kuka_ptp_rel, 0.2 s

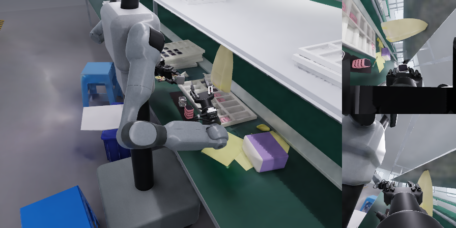R joints 86 -49 -141 99 62 37 -87, 257 -157 305, 16 93 33, 94 -24 24, 60. L joints 86 -35 -1 -121 -96 20 28, 223 -19 252, 32 -95 4, -16 -1 99, 52. Camera -251 -1084 878, 30 75 -59, 93 -37 0

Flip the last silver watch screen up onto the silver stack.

R: PTP_REL {A1 0.18, A2 0.54, A3 -0.45, A4 -0.29, A5 0.48, A6 0.45, A7 -0.17}
R: GRIP(61.8)
L: PTP_REL {A1 2.64, A2 6.72, A3 -1.25, A4 -5.06, A5 8.02, A6 -3.26, A7 -12.48}
L: GRIP(25.2)
